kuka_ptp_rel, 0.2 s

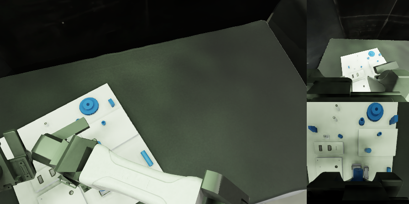R joints 51 128 112 -63 8 35, 277 98 72, 23 5 -97, 26 -97 1, 29. L joints -1 71 70 -41 0 0, 332 244 230, 74 -1 -67, -2 -100 0, 74. Camera 140 -7 754, 41 -12 -90, -29 -96 0

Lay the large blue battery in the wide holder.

R: PTP_REL {A1 -0.09, A2 0.03, A3 -0.08, A4 0.12, A5 -0.03, A6 -0.04}
R: GRIP(0.0)
